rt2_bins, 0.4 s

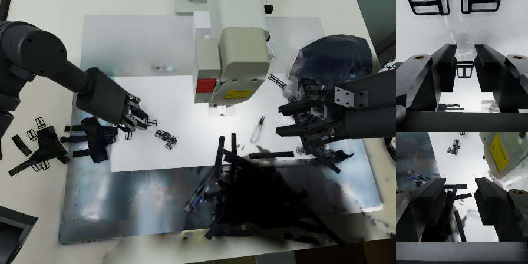R 434 -166 260, 16 52 -84, 96 -29 0, 32. L 528 145 33, -8 -42 -90, 99 -16 -1, 19. Camera 308 54 640, 28 -11 -95, -8 -99 9

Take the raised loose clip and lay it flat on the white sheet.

0 128 128 128 128 128 128 145 145 141 120 137 125 136 204
